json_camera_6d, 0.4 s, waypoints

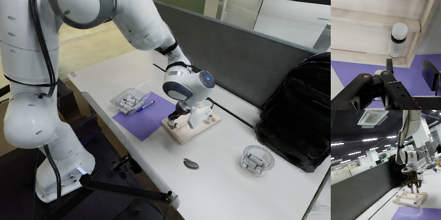R 47 41 899, -28 43 86, -73 48 -48, 39. Camera 753, 0 -71 -70
{"arm": {"position": [0.047, 0.041, 0.899], "rotation": [0.617, 0.766, -0.179, -0.734, 0.479, -0.481], "gripper": 0.039}}

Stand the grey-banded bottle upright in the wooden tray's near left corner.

{"arm": {"position": [0.054, 0.045, 0.906], "rotation": [0.618, 0.765, -0.181, -0.735, 0.480, -0.480], "gripper": 0.038}}
